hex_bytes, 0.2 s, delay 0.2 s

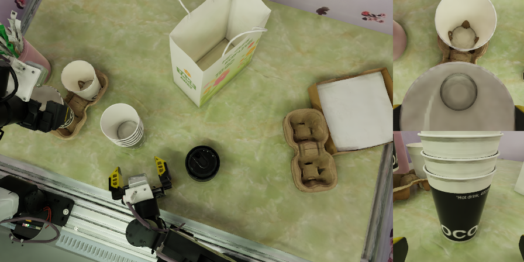R -154 817 109, -27 12 96, 96 -2 27, 92. L -355 703 237, 16 89 43, 94 0 -35, 88. Camera 888, -1 97 24, 100 1 0

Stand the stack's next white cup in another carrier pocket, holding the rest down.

8027FB7FC8008008000007F27CD86D8198087D612D
